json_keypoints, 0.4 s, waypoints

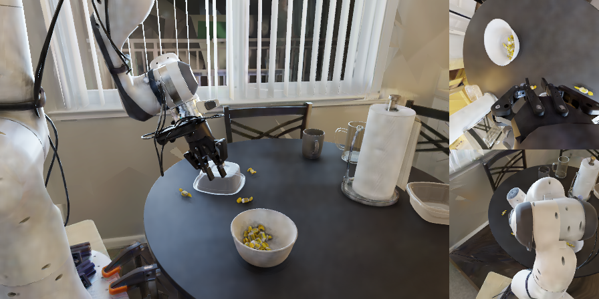R 451 142 139, 24 -38 -90, -47 76 -44, 37. Camera 46 -503 541, 51 76 -39, 83 -56 0
{"arm": {"points": [422.2, 186.9, 246.4, 464.2, 119.9, 151.6, 437.1, 163.6, 126.1]}}

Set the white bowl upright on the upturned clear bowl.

{"arm": {"points": [392.6, 59.8, 235.7, 425.7, 2.7, 131.6, 398.6, 49.0, 113.0]}}
